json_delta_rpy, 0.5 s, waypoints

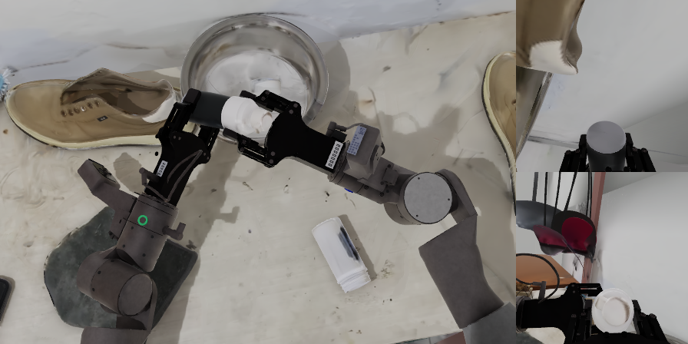R 481 26 206, 47 86 21, 86 -50 12, 47. L 514 75 177, 84 -51 19, 10 48 87, 43. Camera 107 51 1053, 33 -4 -94, -13 -99 0

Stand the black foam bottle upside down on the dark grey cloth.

{"right": {"position": {"x": 0.8, "y": -1.4, "z": -0.3}, "rotation": {"roll": -10.6, "pitch": -13.1, "yaw": 9.9}, "grip": 0.04}, "left": {"position": {"x": 0.0, "y": -1.7, "z": 0.9}, "rotation": {"roll": 3.3, "pitch": 6.0, "yaw": -3.5}, "grip": 0.00}}
